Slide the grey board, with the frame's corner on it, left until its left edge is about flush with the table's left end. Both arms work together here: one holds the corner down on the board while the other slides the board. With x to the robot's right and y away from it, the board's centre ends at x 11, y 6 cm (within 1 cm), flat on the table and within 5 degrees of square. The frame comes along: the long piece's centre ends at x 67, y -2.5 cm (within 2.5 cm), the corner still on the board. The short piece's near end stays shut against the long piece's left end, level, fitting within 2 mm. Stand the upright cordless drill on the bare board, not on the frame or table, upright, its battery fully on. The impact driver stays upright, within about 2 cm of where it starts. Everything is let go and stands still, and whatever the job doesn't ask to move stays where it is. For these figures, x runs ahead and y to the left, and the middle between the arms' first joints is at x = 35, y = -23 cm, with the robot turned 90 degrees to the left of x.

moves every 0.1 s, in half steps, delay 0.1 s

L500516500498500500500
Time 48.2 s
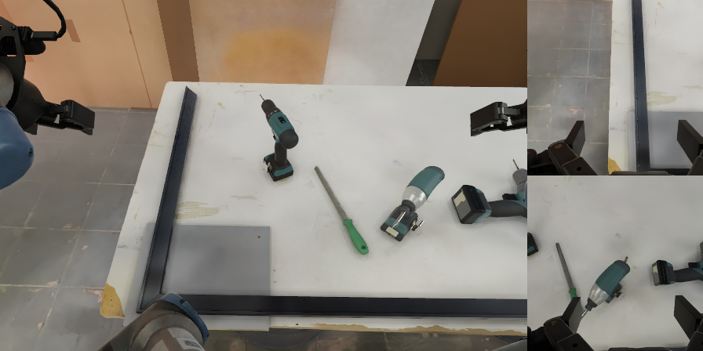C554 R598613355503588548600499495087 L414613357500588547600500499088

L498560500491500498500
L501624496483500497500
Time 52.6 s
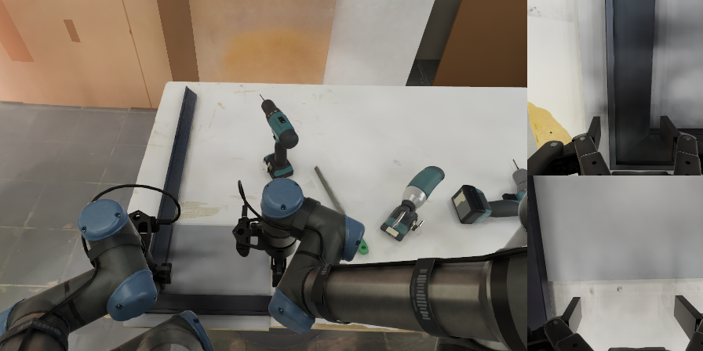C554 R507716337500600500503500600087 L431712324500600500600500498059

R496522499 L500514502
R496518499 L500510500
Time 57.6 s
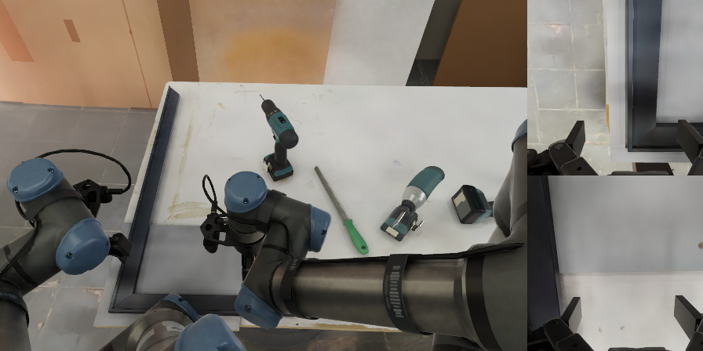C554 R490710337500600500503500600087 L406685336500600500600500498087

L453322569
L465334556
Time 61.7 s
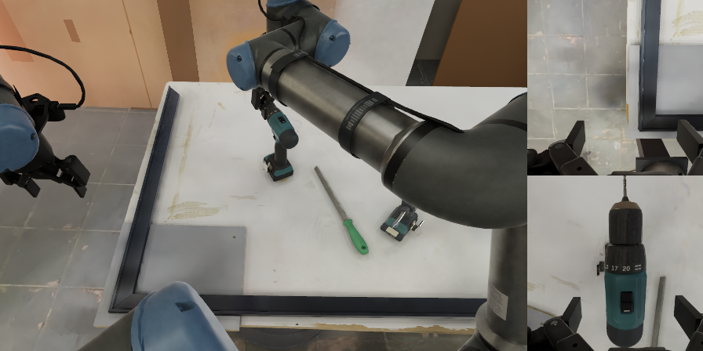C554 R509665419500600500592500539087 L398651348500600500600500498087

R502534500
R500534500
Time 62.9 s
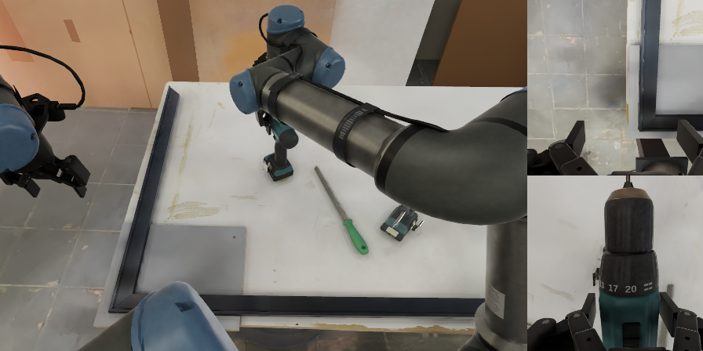C554 R509677419500600500592500539062 L398651348500600500600500498087

R502504498500500500460
R502504498500500500460
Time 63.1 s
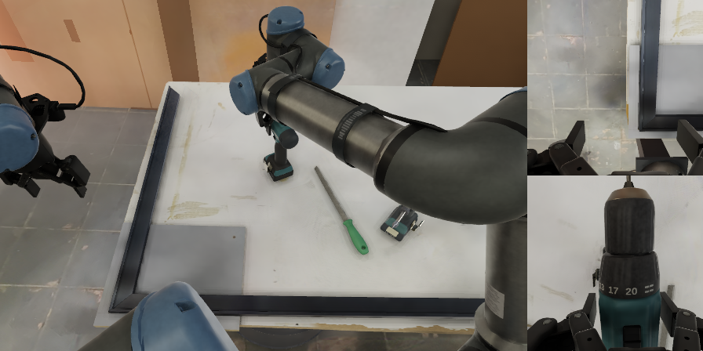C554 R509678419500600500592500539060 L398651348500600500600500498087

R502502498500500500460
R500498500500500500460
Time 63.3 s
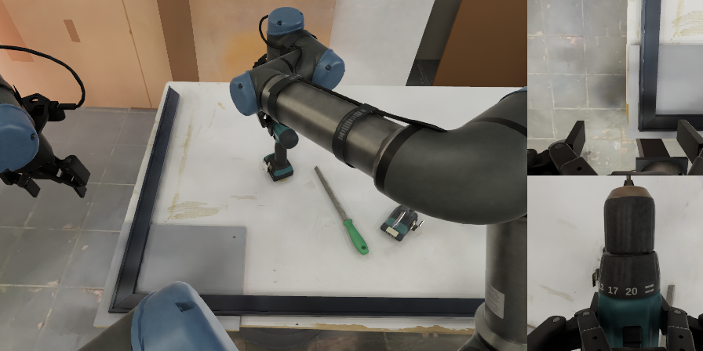C554 R510678419500600500592500539051 L398651348500600500600500498087

R500496500500500500460
R500494500500500500460
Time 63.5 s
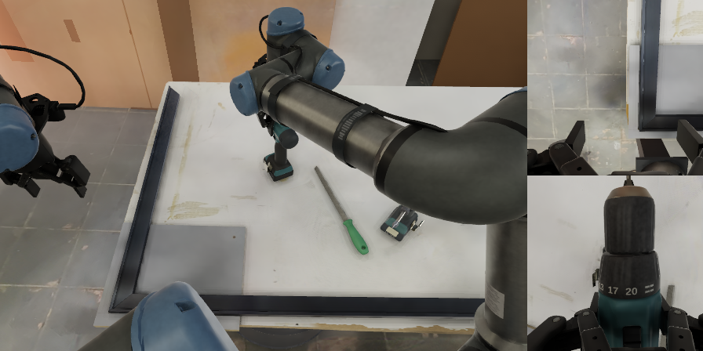C554 R510678419500600500592500539051 L398651348500600500600500498087

R500484500
R500472500
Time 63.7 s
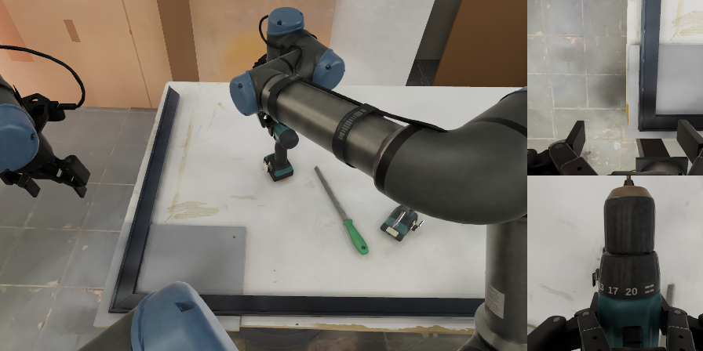C554 R510678419500600500592500539051 L398651348500600500600500498087

R498462500
R498456502
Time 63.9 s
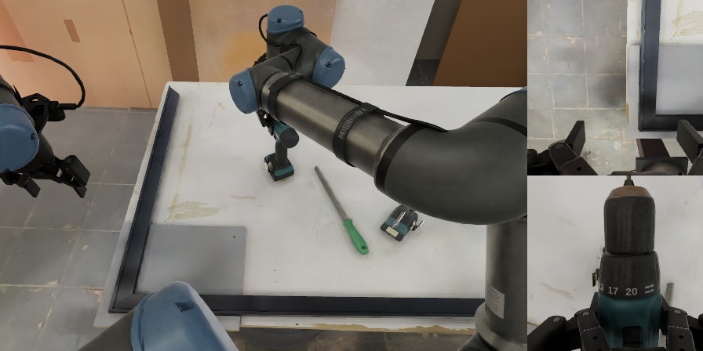C554 R510676418500600499592500539051 L398651348500600500600500498087

R498468502
R498480502
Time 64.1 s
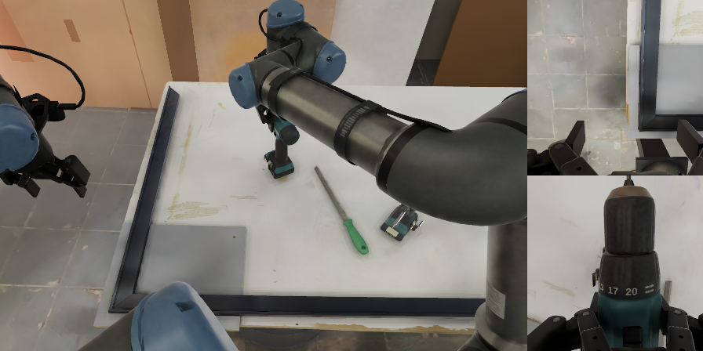C554 R510673419500600499592500539051 L398651348500600500600500498087

R498490502
R498490502
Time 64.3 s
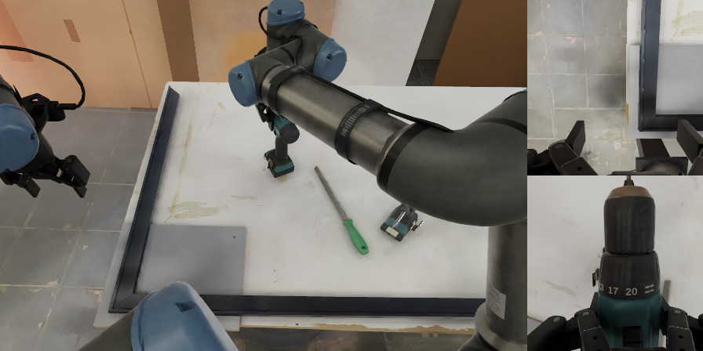C554 R510673419500600499592500539051 L398651348500600500600500498087

R498492500
R500496500
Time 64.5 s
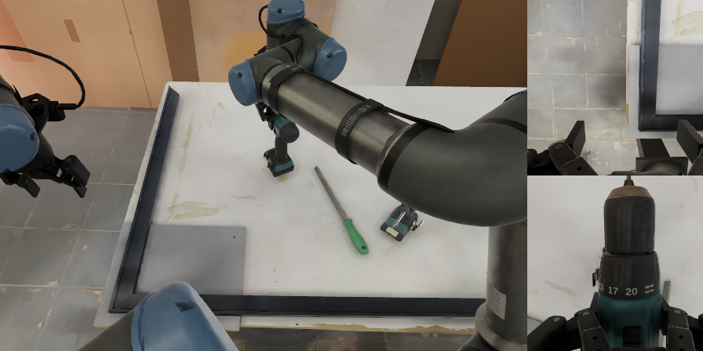C554 R510672419500600500592500539051 L398651348500600500600500498087

hold
hold
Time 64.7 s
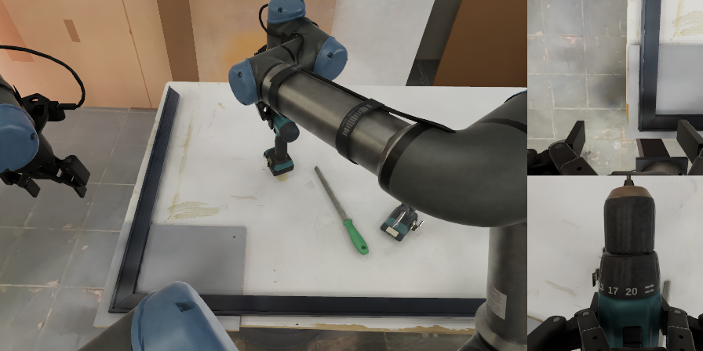C554 R510672419500600500592500539051 L398651348500600500600500498087

hold
R490500492
R461500469500504500490
R420498433500508498490
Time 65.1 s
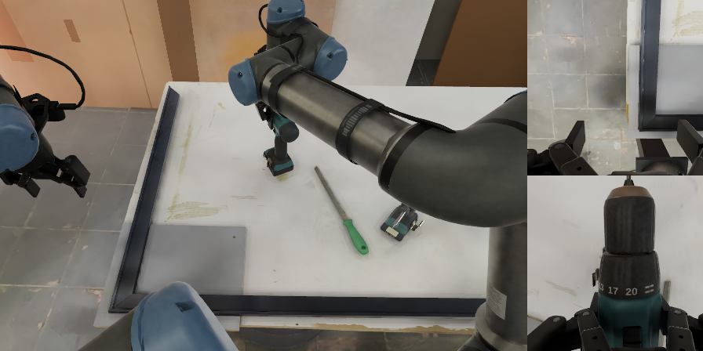C554 R508671417500600500592500538051 L398651348500600500600500498087

R386498397500512498490
R365496365500514500490
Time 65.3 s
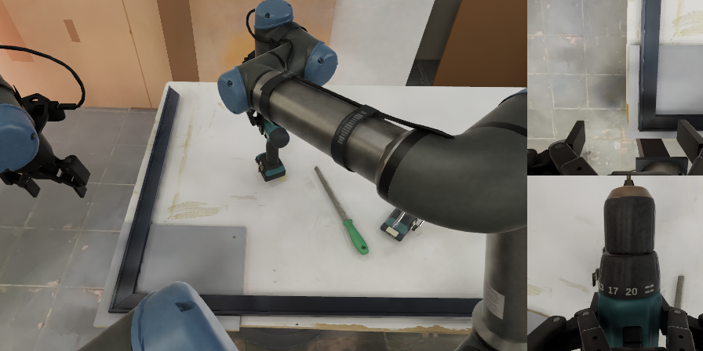C554 R495671406501600500594499534051 L398651348500600500600500498087

R358498340500518500490
R360498321500518500490
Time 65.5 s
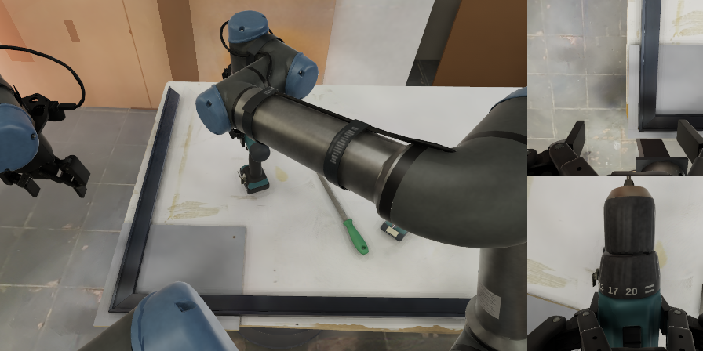C554 R485671395500600500595500530051 L398651348500600500600500498087

R373500312500518500490
R393502314500518500490
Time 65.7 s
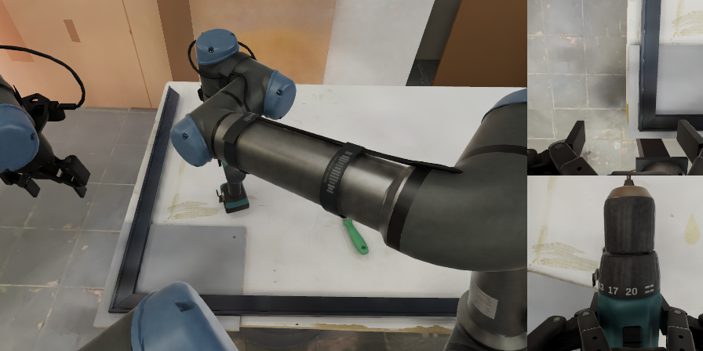C554 R473671378501600500597499525051 L398651348500600500600500498087

R412502324500518500490
R435504348500516500490
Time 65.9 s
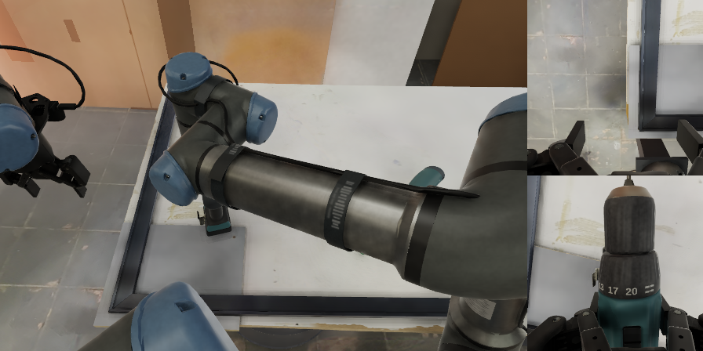C554 R464671362501600500598500519051 L398651348500600500600500498087

R455504383500512500490
R477504427500506500490
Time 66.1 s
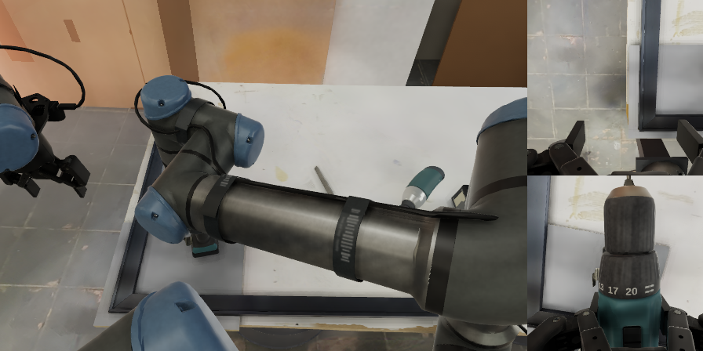C554 R459671349500600500599500515051 L398651348500600500600500498087

R489502468
R498502492
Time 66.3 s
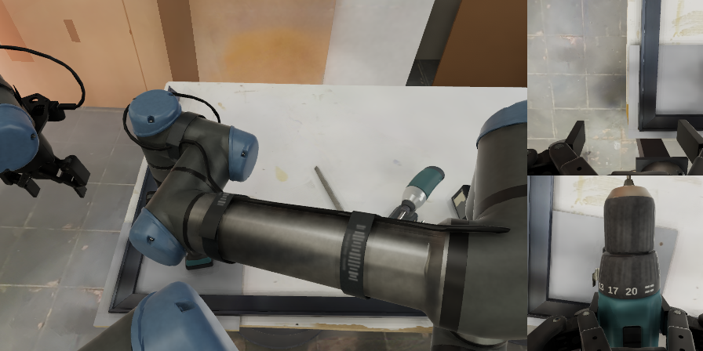C554 R458671346500600500599500514051 L398651348500600500600500498087

hold
hold
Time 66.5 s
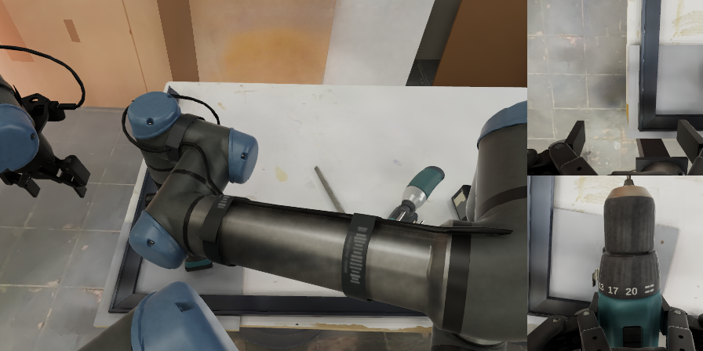C554 R458671346500600500599500514051 L398651348500600500600500498087

hold
R500510500
R500518500
R500518500
R500516500
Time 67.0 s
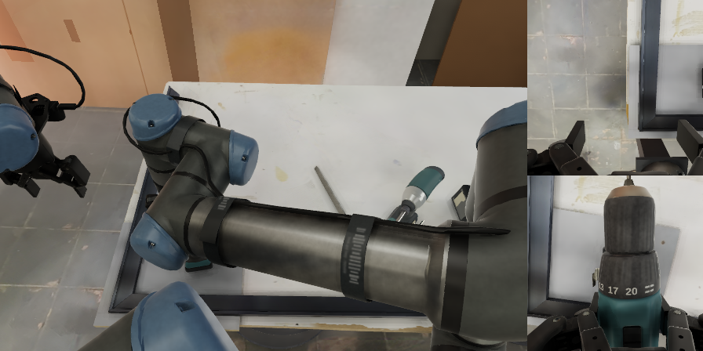C554 R458673346500600500599500514051 L398651348500600500600500498087

R500514500
R502516500
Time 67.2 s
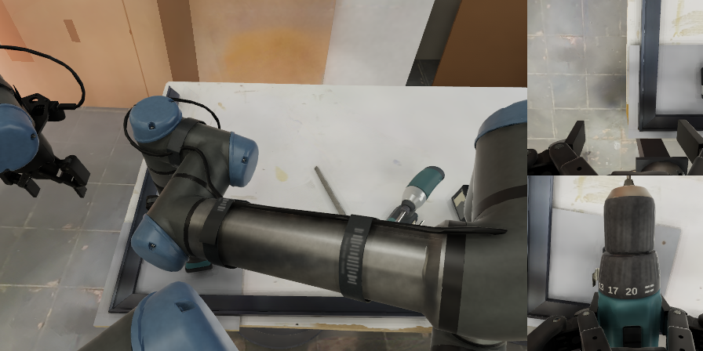C554 R458674346500600500599500514051 L398651348500600500600500498087

R500514500
R500510500
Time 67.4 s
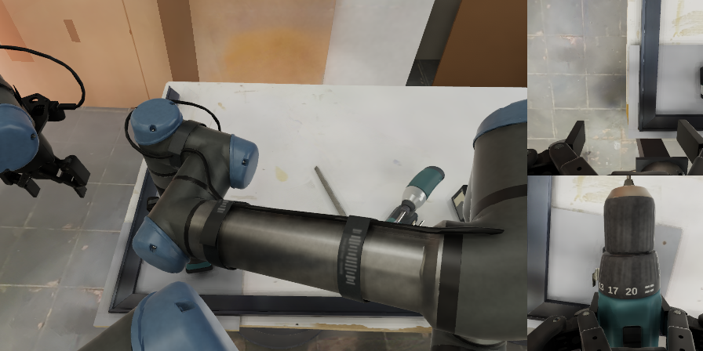C554 R458675346500600500599500514051 L398651348500600500600500498087

R500506500
R502504500
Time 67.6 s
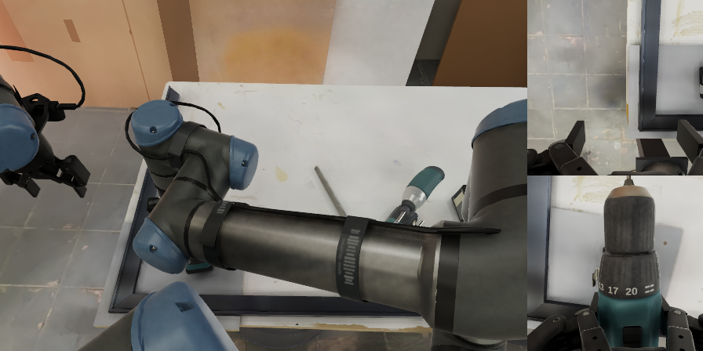C554 R458675346500600500599500514051 L398651348500600500600500498087

hold
R500502500500500500537
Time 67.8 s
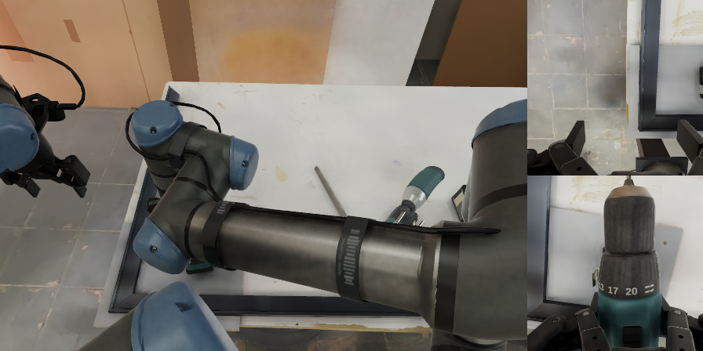C554 R458676345500600500599500514051 L398651348500600500600500498087

R500502500500500500537
R500502500500500500537
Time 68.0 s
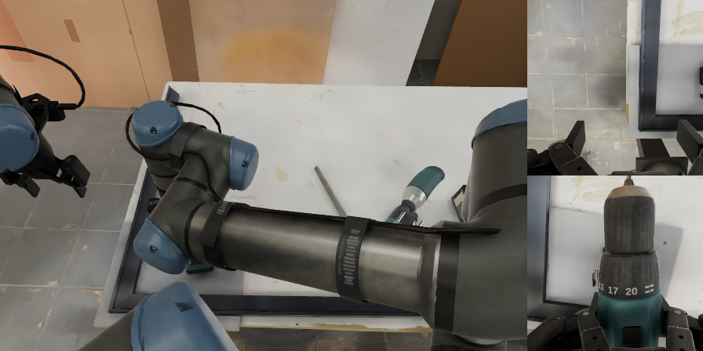C554 R458676346500600500599500514058 L398651348500600500600500498087

R502502500500500500529
R502502500500500500517
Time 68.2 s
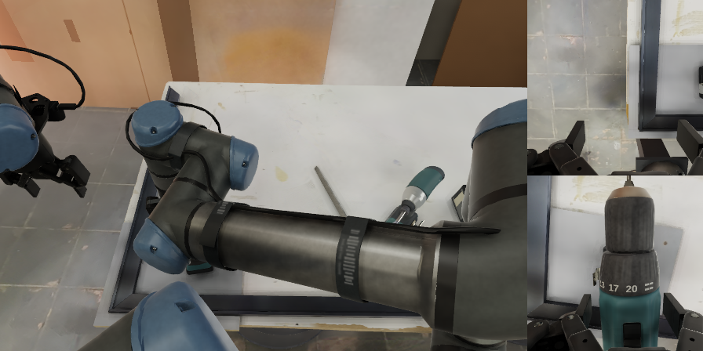C554 R458676346500600500599500514082 L398651348500600500600500498087

R500502500500500500505
hold
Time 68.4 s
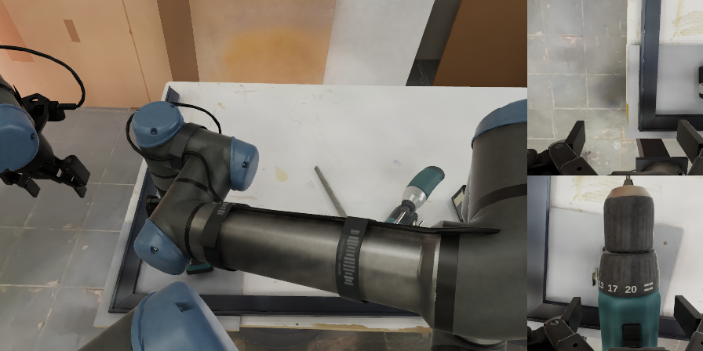C554 R458676346500600500599500514087 L398651348500600500600500498087

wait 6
R500500500
hold
R500494500
R500488500
R500476500
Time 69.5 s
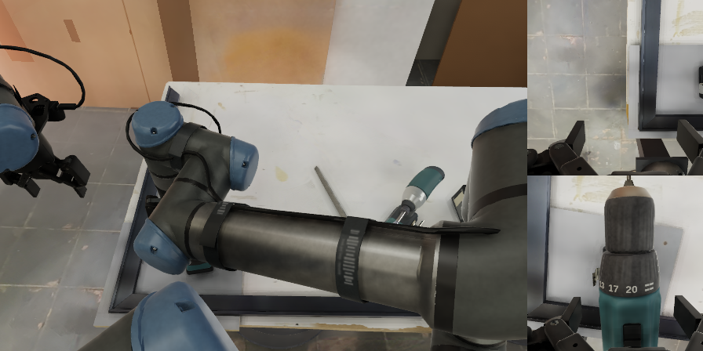C554 R458675346500600500599500514087 L398651348500600500600500498087

R500468500
R500464500
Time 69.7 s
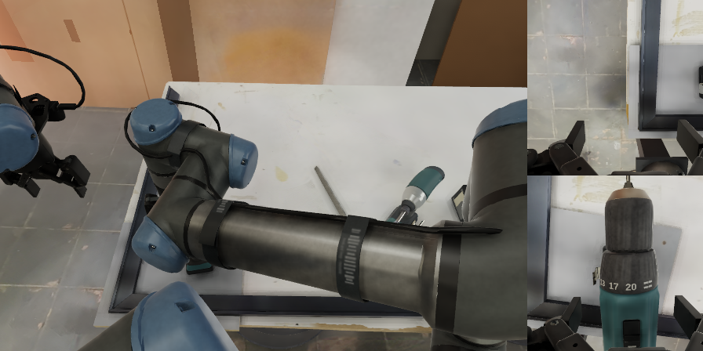C554 R458673346500600500599500514087 L398651348500600500600500498087

R502466500
R502476500
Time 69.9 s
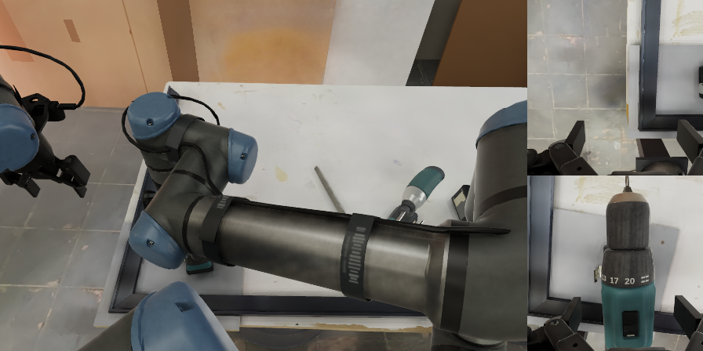C554 R458670346500600500599500514087 L398651348500600500600500498087

R500486500
R500496500
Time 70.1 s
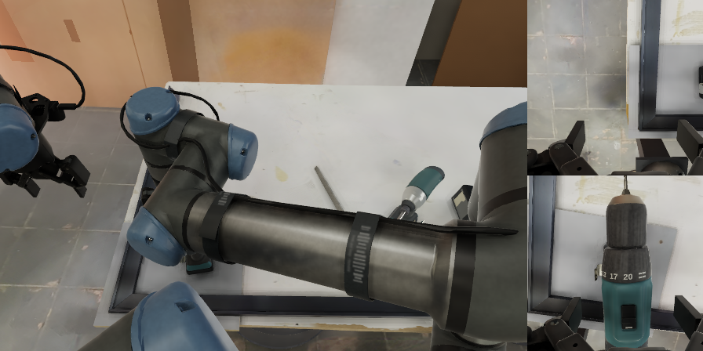C554 R458669346500600500599500514087 L398651348500600500600500498087

hold
hold
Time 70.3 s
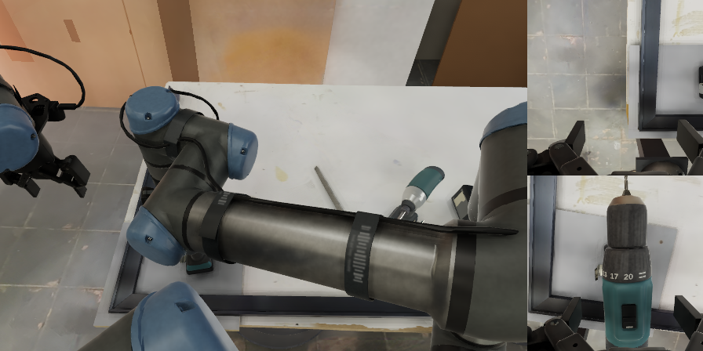C554 R458669346500600500599500514087 L398651348500600500600500498087

hold
R507474505
R528418517
R556346531
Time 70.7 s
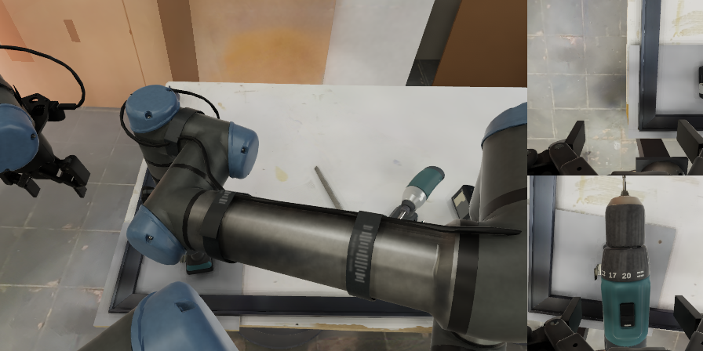C554 R459664346500600500599500514087 L398651348500600500600500498087

R583302534
R591308526
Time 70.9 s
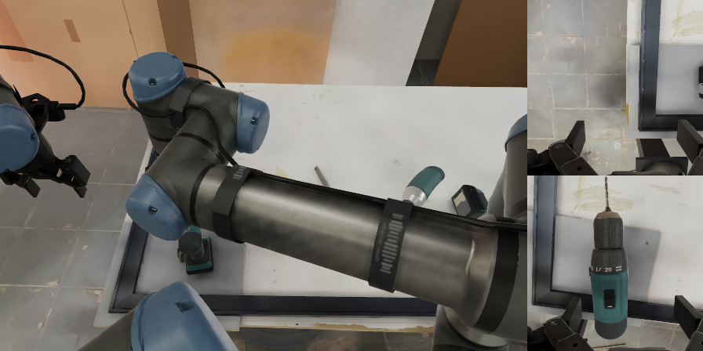C554 R466647350500600500599500514087 L398651348500600500600500498087

R574360513
R538432504
